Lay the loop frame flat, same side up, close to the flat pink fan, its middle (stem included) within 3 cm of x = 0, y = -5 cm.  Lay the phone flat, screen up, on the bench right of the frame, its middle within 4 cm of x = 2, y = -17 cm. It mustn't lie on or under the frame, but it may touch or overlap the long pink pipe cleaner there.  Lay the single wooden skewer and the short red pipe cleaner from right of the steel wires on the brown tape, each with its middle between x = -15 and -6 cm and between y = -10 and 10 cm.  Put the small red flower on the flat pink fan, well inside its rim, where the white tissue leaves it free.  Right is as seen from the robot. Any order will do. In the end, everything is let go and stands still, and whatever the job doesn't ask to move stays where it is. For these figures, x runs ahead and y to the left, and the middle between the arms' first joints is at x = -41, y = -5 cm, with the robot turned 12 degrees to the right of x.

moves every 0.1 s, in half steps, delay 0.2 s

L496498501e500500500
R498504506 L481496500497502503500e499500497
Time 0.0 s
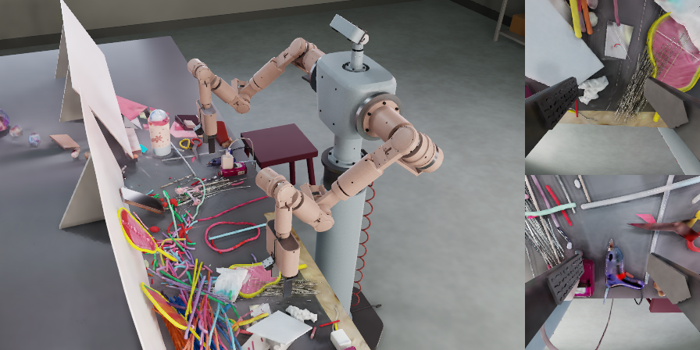C534 R445794731501600501466500594081e479761764 L515793531499600496463503593082e547761570

R498504506 L463492503494502506500e499498497
R499502504 L444488510491502508500e494496498
L429482517491506510500e492492498
L418478528489506513500e490492497
L409478540491506516500e490490497
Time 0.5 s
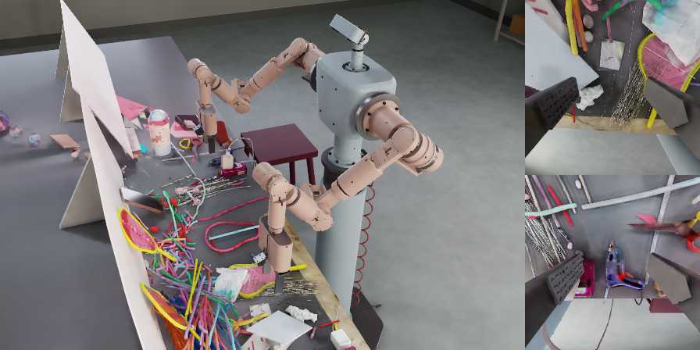C534 R445794730501600500466500594082e479761764 L506791533495600493463505593082e546760569

L404478558493508515500e489488496
L406478573493508515500e486486498
L409482589495508515500e485486500
L417488602498508514500e485484501
L430494614499508510500e485484501
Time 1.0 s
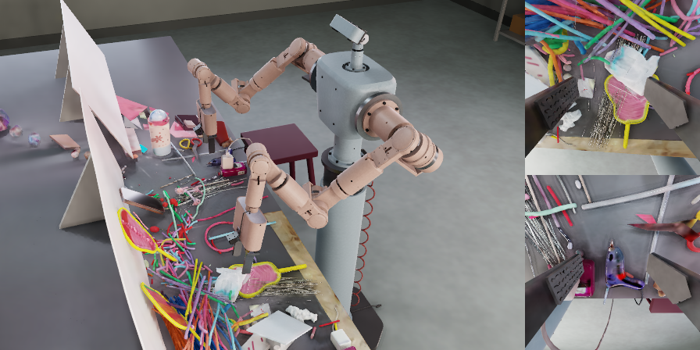C534 R445794731501600500466500594082e479760764 L482785548481597487465506594082e542757569

L444504623501508509500e484482503
L459514628505506506500e486484504
L476522629503504503500e486484506
L490530623504504499500e487484506
L506540613505502497500e487486506
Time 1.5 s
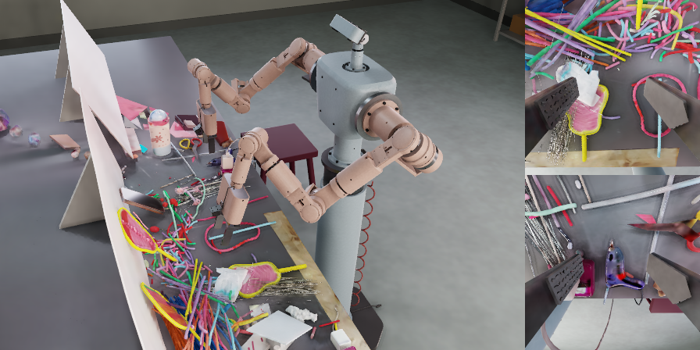C534 R445794731501600500466500594082e479760764 L467784576472596489467501595082e539753570

L517544604504500495500e489488507
L526548590502498494500e491488508
L530548577502496494500e491488508
L532546563501496492500e494490506
L531542548501496492500e494492506
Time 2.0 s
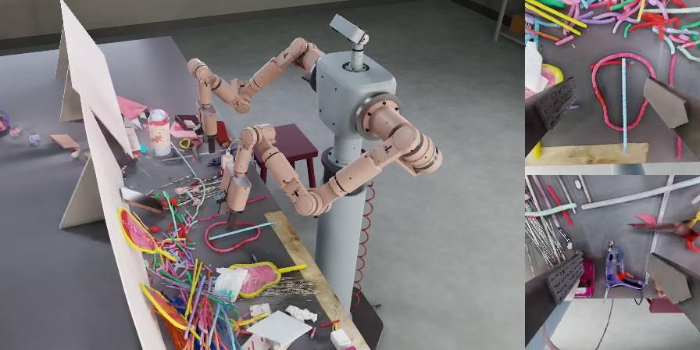C534 R445794731501600500466500594082e479760764 L469793605474596493465498594082e536749572

L528536536500496494500e496496505
L524528524e499498502
L515518513501498498500e500500500
L505510504e500500500
L502506501
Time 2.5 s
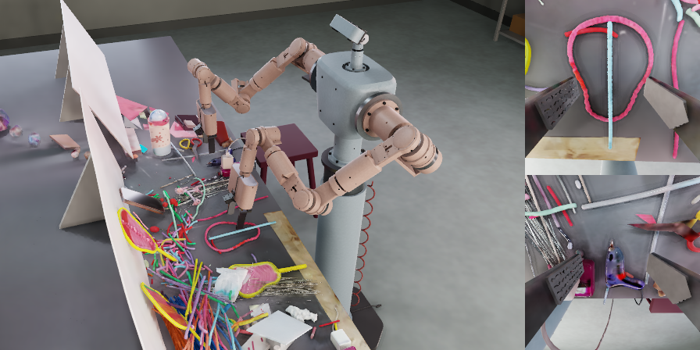C534 R445794731501600500466500594082e479760764 L476802618480598492461500592082e534746574

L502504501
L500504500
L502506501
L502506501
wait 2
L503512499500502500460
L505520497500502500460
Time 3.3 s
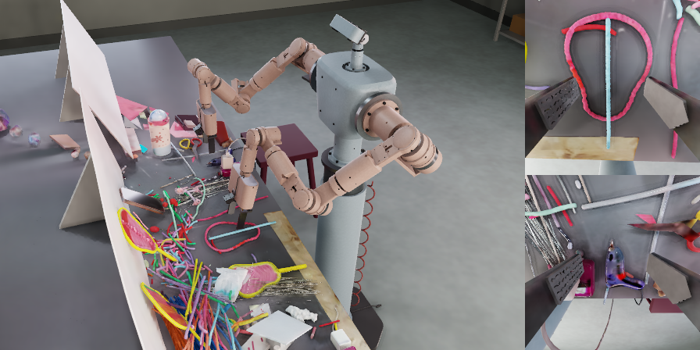C534 R445794731501600500466500594082e479760764 L477803619480598492461499592082e534747574

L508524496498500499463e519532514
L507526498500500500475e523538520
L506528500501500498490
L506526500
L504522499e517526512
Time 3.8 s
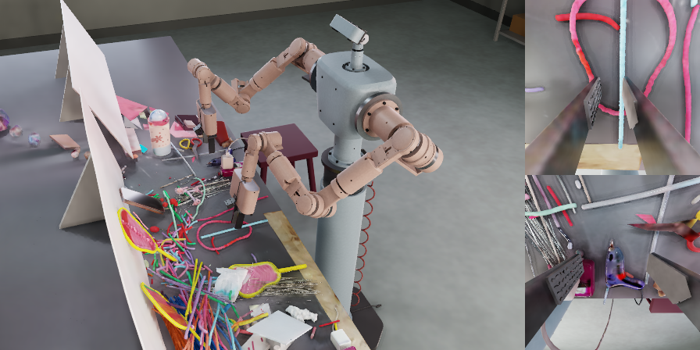C534 R445794731501600500466500594082e479760764 L478808618480598492462500592024e537752576

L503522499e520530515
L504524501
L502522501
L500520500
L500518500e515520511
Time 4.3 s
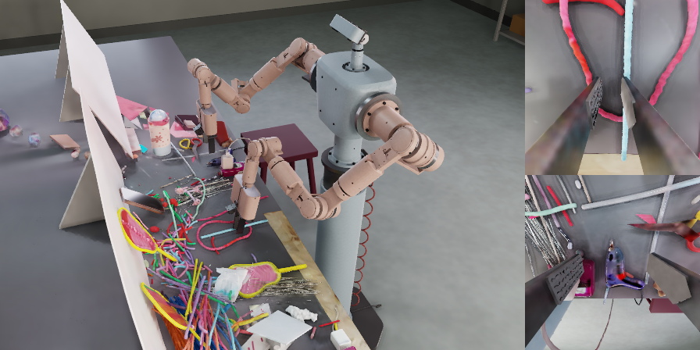C534 R445794731501600500466500594082e479760764 L479814618481598492462500592023e541757578

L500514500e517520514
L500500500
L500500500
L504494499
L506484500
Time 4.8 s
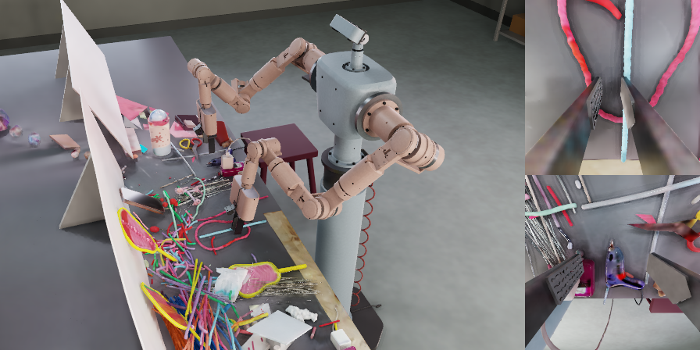C534 R445794731501600500466500594082e479760764 L477815618480598492462499592022e542759580

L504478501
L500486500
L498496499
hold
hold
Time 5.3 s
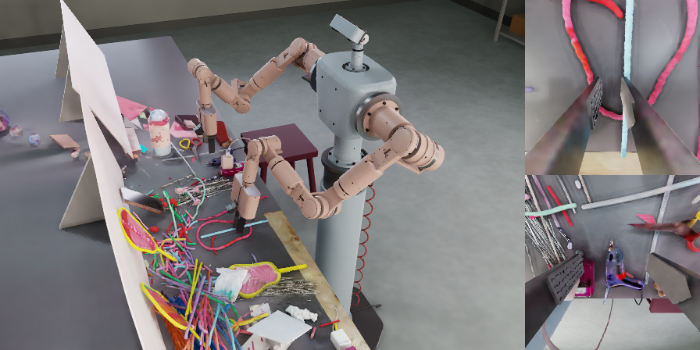C534 R445794731501600500466500594082e479760764 L479813618481598492462500592022e541758580

hold
L492490504499502502500
L486480506
L478486510
L474494510
L477498512
L482506509
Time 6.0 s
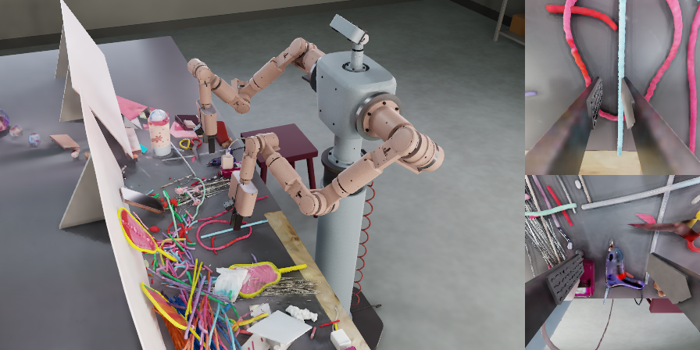C534 R445794731501600500466500594082e479760764 L476810619480598491462501593022e540755582

L486512506
L491516503
L497518501
L500520500
L500518500
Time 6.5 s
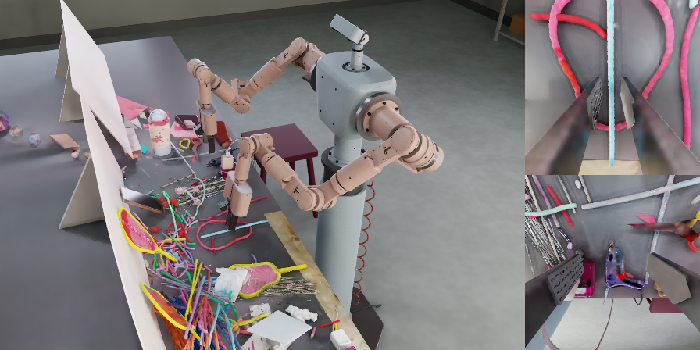C534 R445794731501600500466500594082e479760764 L472812621480598492462500593022e538753584

L500512500
L501506498502500501483
L501500498500500500483
hold
hold
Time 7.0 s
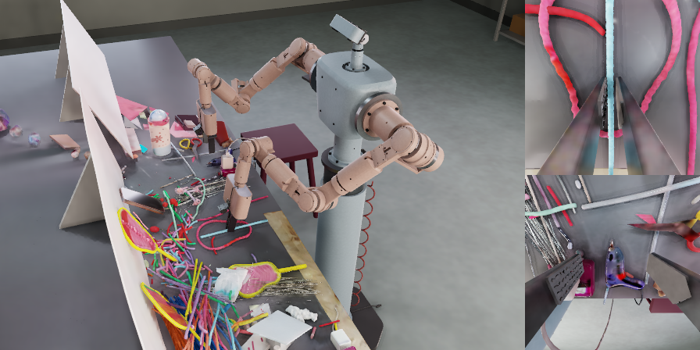C534 R445794731501600500466500594082e479760764 L471815621480598492462499593006e539754583

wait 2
L500490500
L500480500
L500468500
L499456502
L497472501
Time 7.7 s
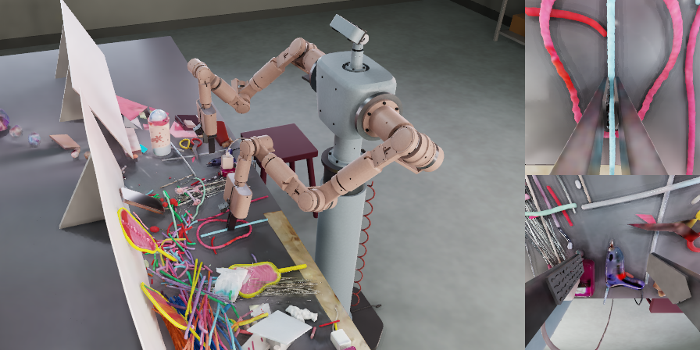C534 R445794731501600500466500594082e479760764 L472813620480598492463500593003e538754584

L497492501
hold
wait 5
L512500495500494500500
L522500490500488500500
L519502492500492500500
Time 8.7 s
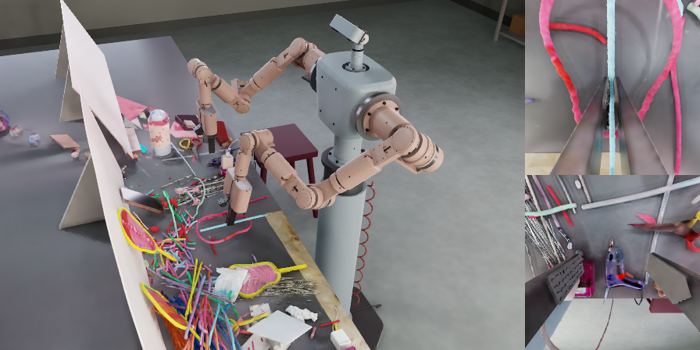C534 R445794731501600500466500594082e479760764 L472808621480598492462500592003e537752584

L520502490500490500500
L525502489500486500500
L522502490500490500500
L522502490500490500500
L523502488500488500500
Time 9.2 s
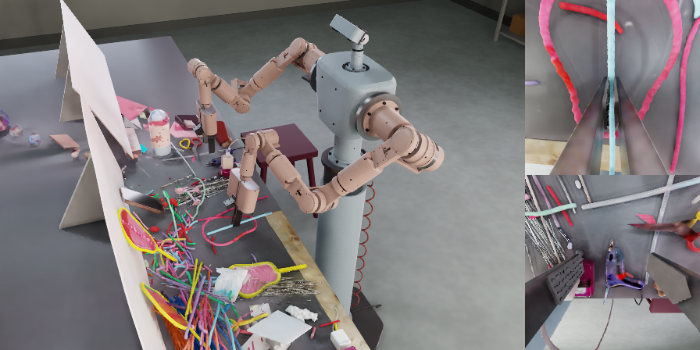C534 R445794731501600500466500594082e479760764 L477808619481598490452499588003e539755583

L520502490500490500500
L522502490500490500500
L525502489500488500500
L519502492500490500500
L519504492500490500500
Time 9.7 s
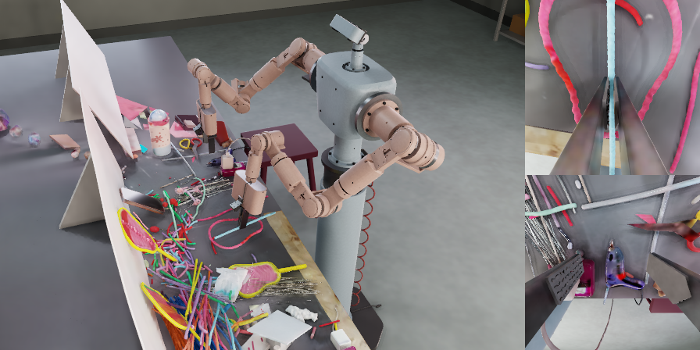C534 R445794731501600500466500594082e479760764 L483808616482598489443499582003e543759583

L525504489500486500500
L519504492500490500500
L519508492500492500500e507510492
L522514490500488500500e511512491
L513510494498494499500
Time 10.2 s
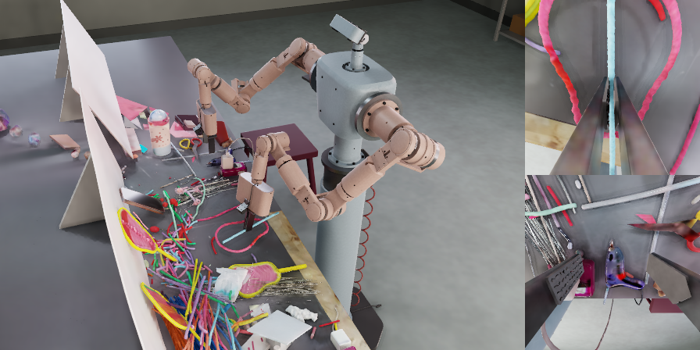C534 R445794731501600500466500594082e479760764 L488809613483598487434499575003e546763583

L508512496500496500500
L509520497
L508524496
L503524497498498499500
L501514498498498499516
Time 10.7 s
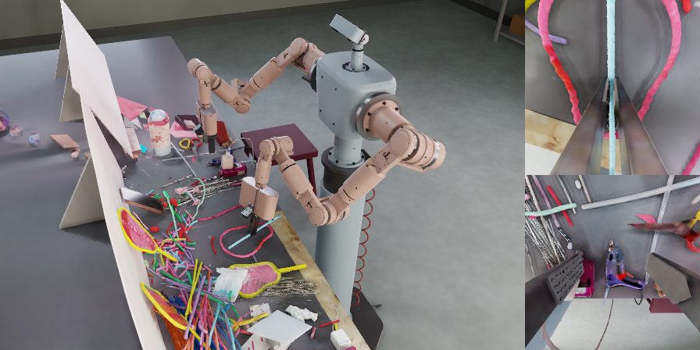C534 R445794731501600500466500594082e479760764 L492812612484598486430499572003e548766581

L502504501500500500516
L500500500500500500506
hold
hold
hold
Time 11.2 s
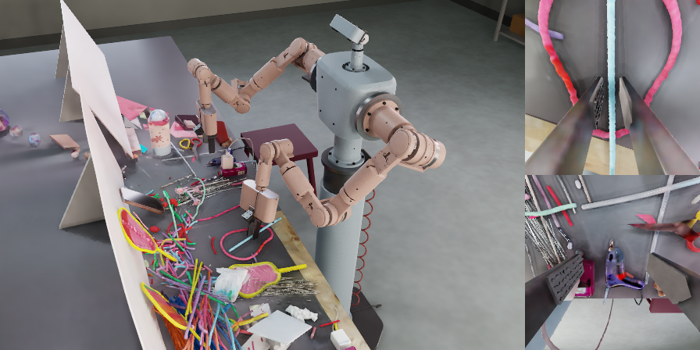C534 R445794731501600500466500594082e479760764 L492815611484598485430500571019e549766581

L501468496500500500519
L501438492500500500519
L500422468500500500506
L501416444
L503416432
L504418428
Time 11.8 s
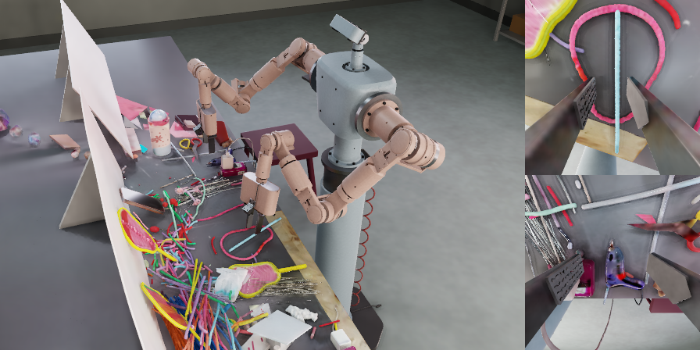C534 R445794731501600500466500594082e479760764 L493803607485598485430500571037e546763579

L503430438e474460443
L502440448e475458440
L500464466
L497488489
hold
